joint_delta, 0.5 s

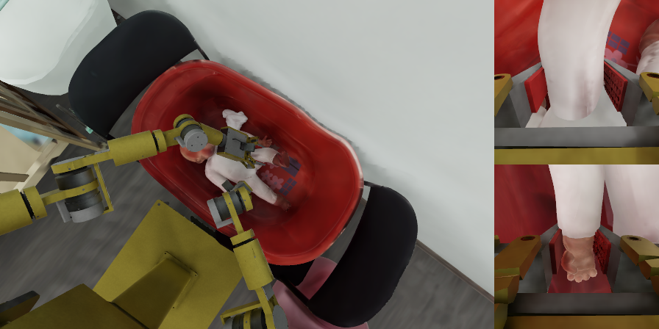R joints -49 115 -150 42 31 -78 159, 463 -8 47, -5 15 -99, 97 -21 -8, 28. L joints -141 -112 132 -16 -61 38 52, 637 -26 81, 25 -64 -72, -89 -45 9, 49. Camera 495 -58 1142, 8 6 -100, 57 -82 0

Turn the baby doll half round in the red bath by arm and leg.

R500499500500502499502522 L500500503499498499505529
